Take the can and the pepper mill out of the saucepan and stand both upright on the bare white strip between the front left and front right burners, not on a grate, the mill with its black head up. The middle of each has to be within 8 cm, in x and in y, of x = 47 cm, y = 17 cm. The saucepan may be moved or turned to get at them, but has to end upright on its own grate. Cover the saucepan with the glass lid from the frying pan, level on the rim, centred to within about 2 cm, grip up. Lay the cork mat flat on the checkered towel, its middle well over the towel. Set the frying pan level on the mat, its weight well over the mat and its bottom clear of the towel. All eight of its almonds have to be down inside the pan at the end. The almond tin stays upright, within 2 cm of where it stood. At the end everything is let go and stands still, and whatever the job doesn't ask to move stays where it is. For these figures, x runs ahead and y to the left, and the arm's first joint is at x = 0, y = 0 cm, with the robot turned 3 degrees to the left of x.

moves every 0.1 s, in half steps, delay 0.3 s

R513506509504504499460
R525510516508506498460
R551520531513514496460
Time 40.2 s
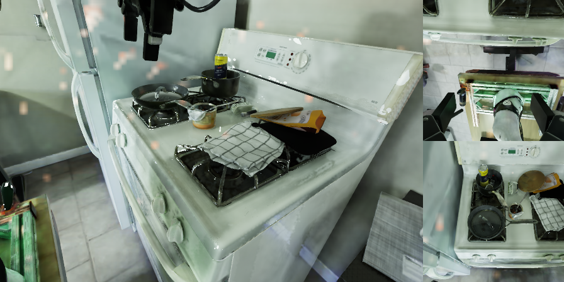C532 R470519342478597508557519420089e385457273

R566528541520518496460
R569530543520520496471
R573532543522522496481
R576532547524524495491
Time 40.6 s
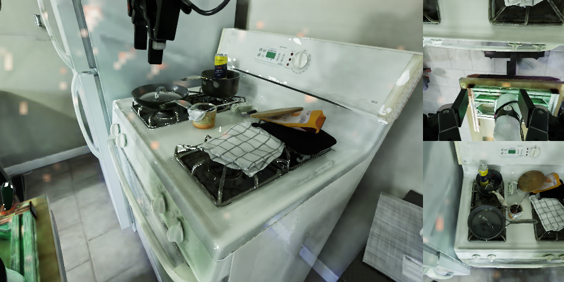C532 R474521344480597512555521419059e387456274

R578532548526526495500
R556524534518520497500
R558524533518520497500
R563524538520522496500
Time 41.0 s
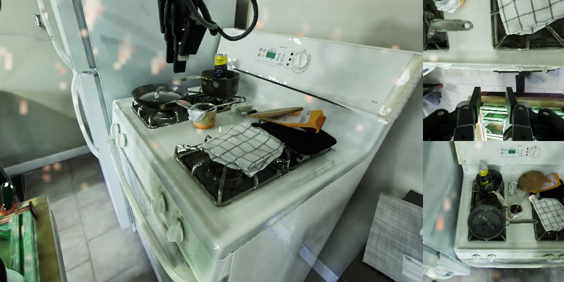C532 R485525351485596524548528417034e391455277

R575528545524524495500
R557524531518518497500
R561526532518518497500
R565526537521520494500
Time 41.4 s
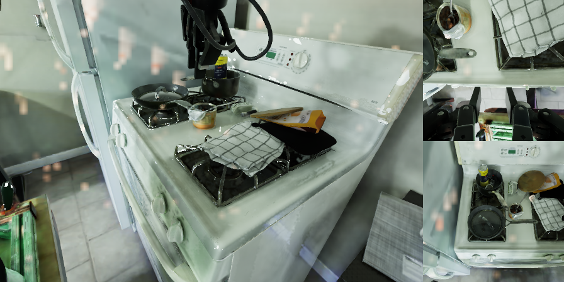C532 R495529357490593534541535416034e395455279

R575528545525522493500
R557524531519516494500
R559526533519514494500
R565526537521516494500
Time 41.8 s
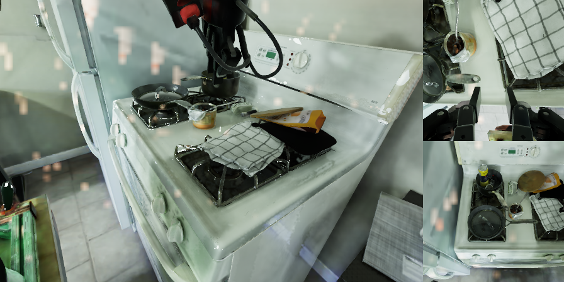C532 R504532363496590544533542416034e400455282

R575528545523518493500
R558524535517514495500
R563526536517514493500
R570522542521516492500
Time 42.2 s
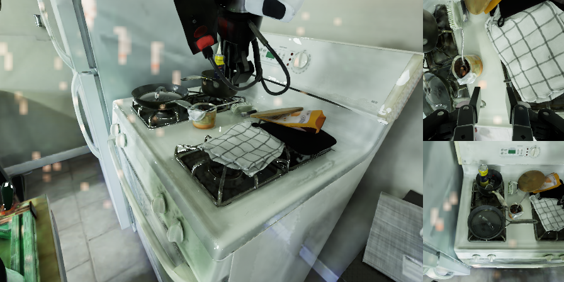C532 R514536368503585553526550418034e405455286

R583522549524520491500
R567516537517514493500
R571520538517514493500
R577520542519516493500
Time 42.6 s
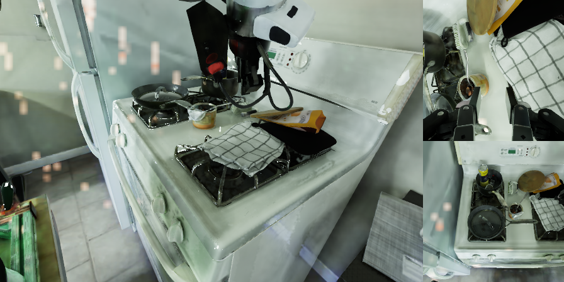C532 R522540374510579560520557421034e410455290

R587522550522518491500
R571520538514514492500
R570528542514514492500
R572532548514514492500
